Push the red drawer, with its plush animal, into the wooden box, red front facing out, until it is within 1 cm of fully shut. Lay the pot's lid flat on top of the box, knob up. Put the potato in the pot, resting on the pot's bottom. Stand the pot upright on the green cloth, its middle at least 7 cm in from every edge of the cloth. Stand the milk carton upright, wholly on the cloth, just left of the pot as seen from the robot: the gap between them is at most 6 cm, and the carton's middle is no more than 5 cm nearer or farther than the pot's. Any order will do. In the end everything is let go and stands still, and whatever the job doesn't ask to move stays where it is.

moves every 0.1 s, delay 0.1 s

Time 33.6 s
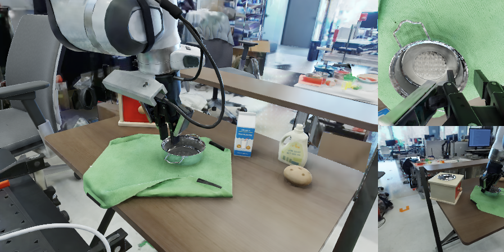C524 R494569389510599514422499562032e440424316

R525452486
R546457475501500499512
R561468466502499498512
R570484462502499498520
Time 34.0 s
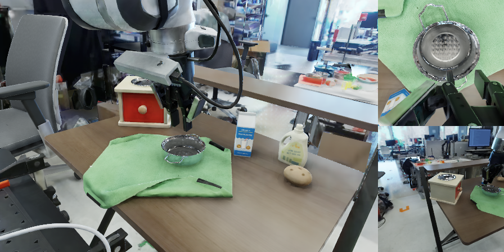C524 R504559386511598514423499563039e440420311

R573496462501498499511
R574502466501498499520
R575505471502498499512
R575508475503498499520
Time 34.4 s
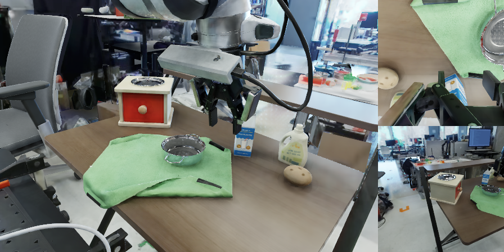C524 R526554372513598515423500564058e447421303

R576509476503498499513
R574513480502498499516
R572517483502498499510
R554523489502498499506
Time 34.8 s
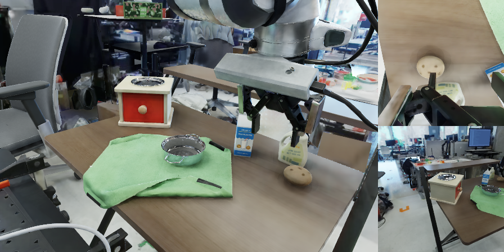C524 R548555362514598517423500564077e457427298

R537529495502498499500
R520525501
R510517505
R506508507
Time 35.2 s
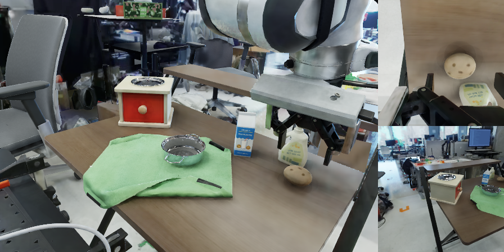C524 R559561358514597518423499564080e463435297

R505503506
R504501504
R504502503
R503503502
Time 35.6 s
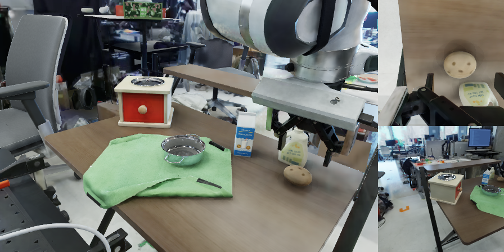C524 R560561359514597519423499563080e464437297

R502503502
R501503502
R501501501
hold
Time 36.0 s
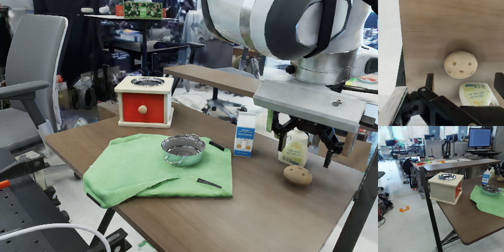C524 R560562359514597519422499562080e465437297

hold
hold
hold
hold
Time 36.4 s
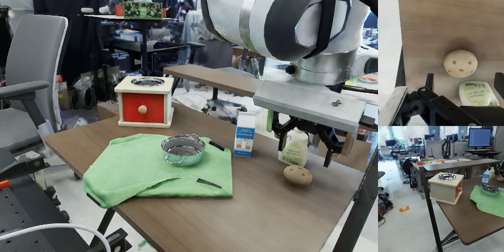C524 R560562360514597519422499562080e465438298

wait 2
R503509502
R506517506
R507528509
R508535510
R505533507
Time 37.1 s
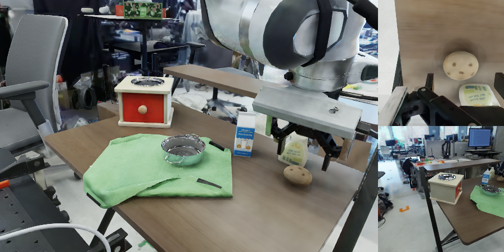C524 R560566361514597519422499562080e466441299

R503527503
R503516501
R503506500
R504500500500500499492
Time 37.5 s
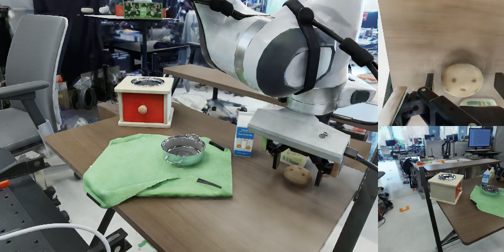C524 R560575362514597519422499562080e468446300

R503498500500500500492
R503499500500500500460
R502500499500500500460
R501500499500500500460
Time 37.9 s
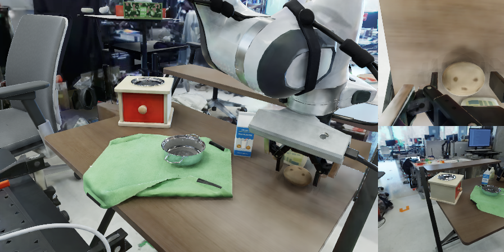C524 R561574362515597520422499562066e468447300

R501501499499500500460
R500501499499500500460
R500501499499500500460
R501491501499500500460
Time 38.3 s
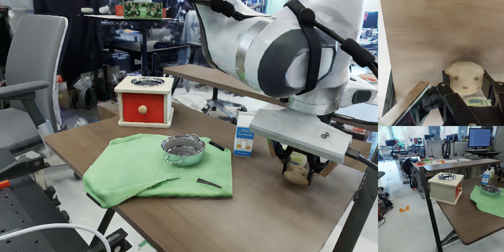C524 R561574362515597520422499562044e468447300

R503480503499500500460
R481468507
R457458510
R430460515
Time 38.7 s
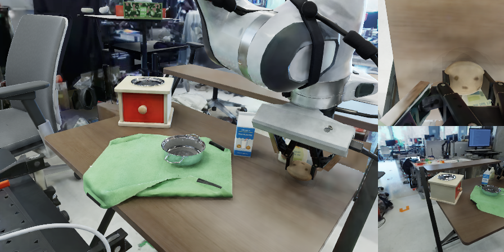C524 R561570365516597521421500562044e466443301

R412464516
R402472515
R399478512
R402483508
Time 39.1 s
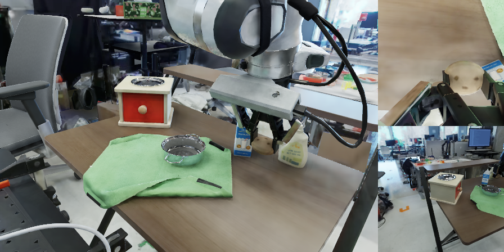C524 R542563374514597521421498561044e458433304

R405485506
R414489505
R422493505
R442503501
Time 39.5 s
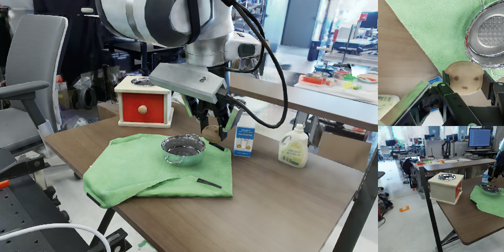C524 R516562382514597520421499561044e447424309

R459511497
R477516492
R489519489
R493521488
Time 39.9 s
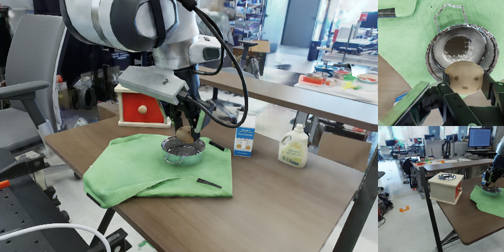C524 R505565384514597519421499561044e442422312

R492522488
R491516491
R492509494
R493502495
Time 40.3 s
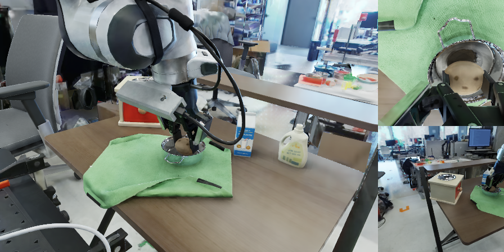C524 R504571382514597519421500562044e444425314

R494498496
R494497496
R494498496
R494498496
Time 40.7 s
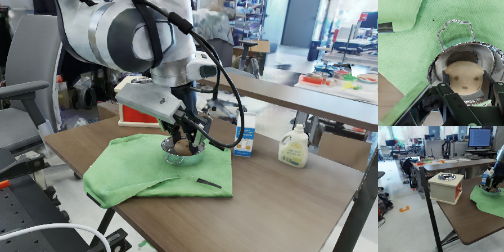C524 R504572382514597519421500562044e444426314

R494498496
R496497496
R498496497
R499495498
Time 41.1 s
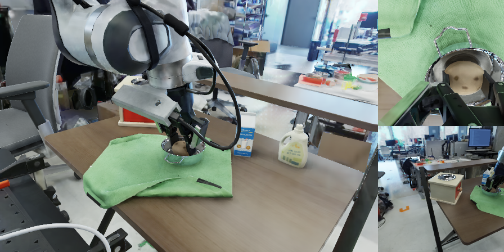C524 R503572381515597519422500562044e444425314

R500496499
hold
hold
hold
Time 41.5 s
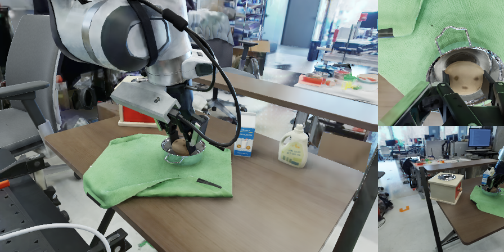C524 R503570381515597519422500562044e443424314

R500502500
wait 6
R501504501
R501507501
R501507502500500501514
R502507502500500501514
R502505502500500500514
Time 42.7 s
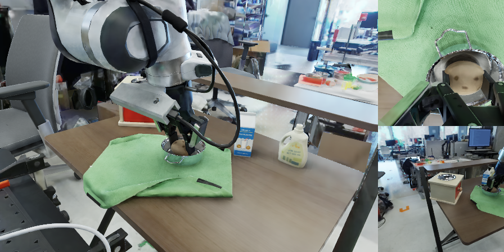C524 R502571380515597519422500562049e443424314

R503504503501500500508
R503491503
R502480502
R509461503
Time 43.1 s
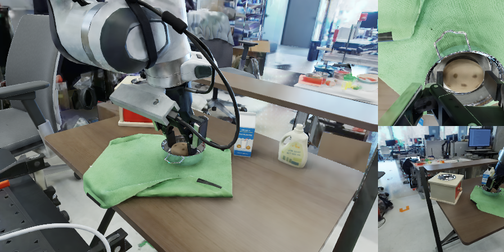C524 R502571380515597519422500562057e443423313

R515445503
R531438505499491501507
R545438506498482502507
R558446508497474502513
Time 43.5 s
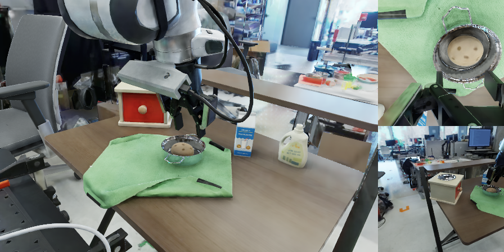C524 R507559382514597519420500560062e442419308

R566455509497471502507
R566468513497471502511
R564479518498471503500
R550498520499476503500
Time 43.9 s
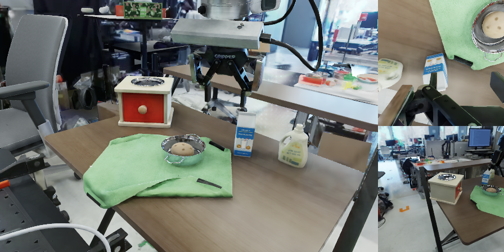C524 R526543381508598517407501537074e447419301

R539513520500480503500
R524517517501487502500
R514515515501491501500
R508508513501495501500
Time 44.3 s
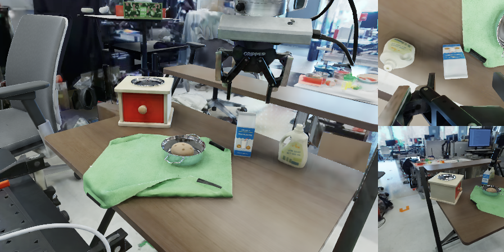C524 R536544384504599516402500521077e454426302

R505501510501496501500
R504498509502497501500
R504497507502497500500
R503499506
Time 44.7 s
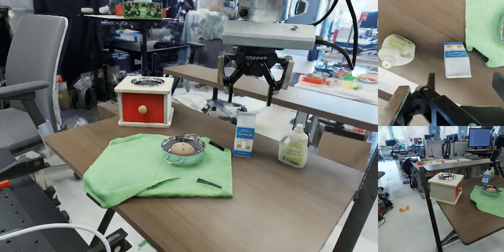C524 R537545385503599516402500518077e455428303

R502501503
R501502502
R500502501
hold
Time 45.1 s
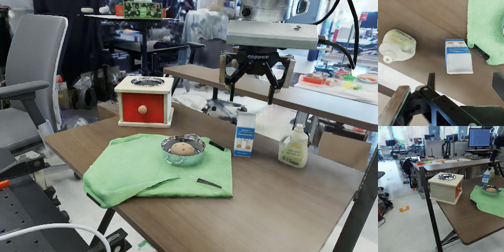C524 R538545386503598517401500516077e456429303

hold
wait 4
R501507503
R504514506
R504527508
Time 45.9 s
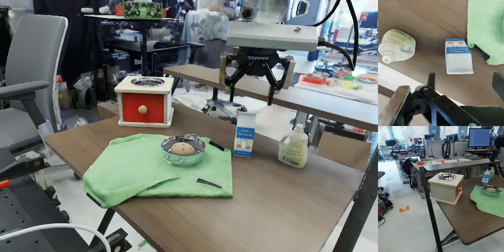C524 R538545386502598517401499516077e457430303

R505537510
R505541511500499500500
R507541512
R506532508
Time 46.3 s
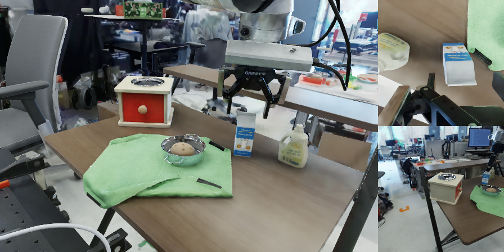C524 R537554388499599517401497516077e459435304

R505524504500500496500
R505514501500500496493
R506507500499500496493
R506502500499499496487
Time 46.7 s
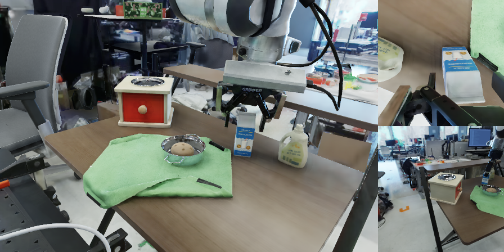C524 R537561389499598518401496516072e462440306

R506501501499499496493
R505502501499499496460
R505502500499499496460
R504502500499500497460
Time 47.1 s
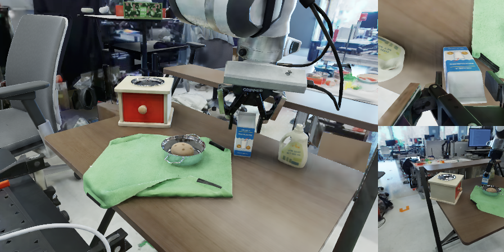C524 R537561389500598518401497516056e462440306

R502502500499500498460
R501502500500501499460
R500502499500501499462
R502492500500501500463
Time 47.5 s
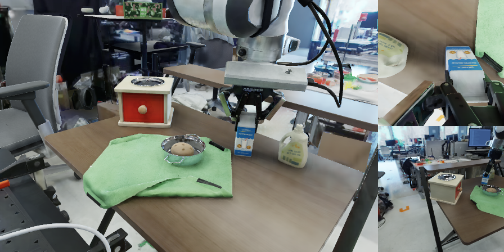C524 R538561389502598517401499515038e461440307

R503482502500501500463
R495460501
R485439498
R463429498
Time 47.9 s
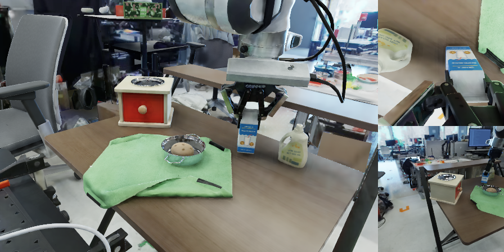C524 R540556391504598519401501515038e459436306

R441427496498502503490
R419444495498503504490
R405461493498503504490
R398479491498504504490
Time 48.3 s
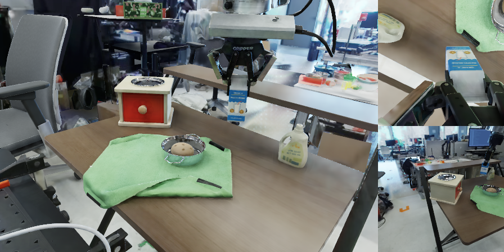C524 R529540394505598519401502516038e452426304

R399490491499504503490
R406498492499504502490
R413503493500505502490
R427511492500505501490
